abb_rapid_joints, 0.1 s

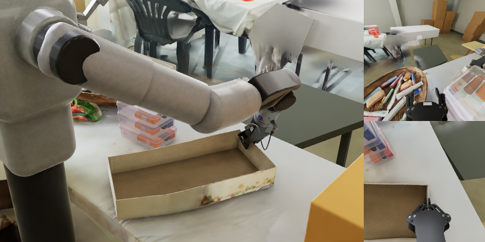R joints 57 22 -65 -38 9 18 60, 567 -137 50, 13 42 -90, 95 -30 -1, 2. L joints 9 19 -21 -117 1 54 -42, 462 324 213, 78 -22 -58, -26 -96 2, 70. Camera -326 -899 818, 55 66 -51, 76 -64 0
T_ROB_R: MoveAbsJ [57.2,22.0,-64.5,-37.7,8.6,18.2,60.0], vmax, fine, tool0;
T_ROB_R: g_MoveTo 2.2;
T_ROB_L: MoveAbsJ [8.9,19.1,-21.1,-116.9,0.9,53.8,-42.2], vmax, fine, tool0;
T_ROB_L: g_MoveTo 70.4;

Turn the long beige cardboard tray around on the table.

T_ROB_R: MoveAbsJ [57.9,20.4,-65.0,-35.1,8.3,16.5,60.4], vmax, fine, tool0;
T_ROB_R: g_MoveTo 0.0;
